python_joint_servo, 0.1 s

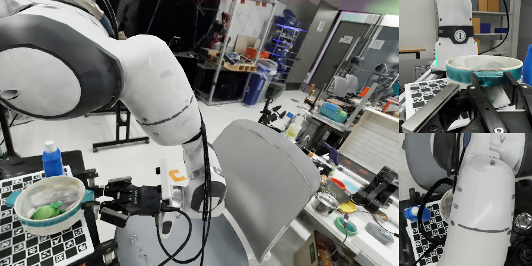R joints -15 65 4 -82 5 51 7, 325 -35 247, -95 29 11, 29 96 -1, 36. Camera 312 -400 657, 54 69 -49, 84 -50 22
arm.servo_j([-0.270, 1.126, 0.069, -1.431, 0.094, 0.897, 0.120])
arm.gripper.move(0.036)

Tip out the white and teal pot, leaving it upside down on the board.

arm.servo_j([-0.363, 1.064, 0.023, -1.410, 0.250, 0.881, 0.183])
arm.gripper.move(0.000)
